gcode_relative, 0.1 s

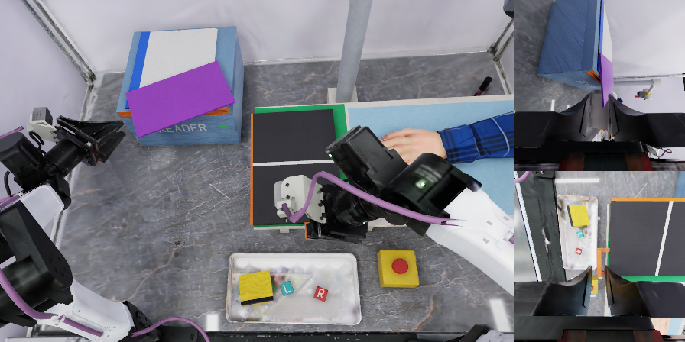R 197 -43 195, -3 58 -81, 100 6 1, 23. L 415 400 167, 89 -42 -19, 7 -30 95, 35. Camera -4 4 835, 43 11 -89, 6 -99 -10

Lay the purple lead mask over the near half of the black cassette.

T1 G91 G1 X0.0 Y0.0 Z0.0 A0.0 B0.0 C0.0 S24.1
T2 G91 G1 X3.4 Y-1.2 Z-7.7 A-3.6 B1.6 C-2.8 S35.9
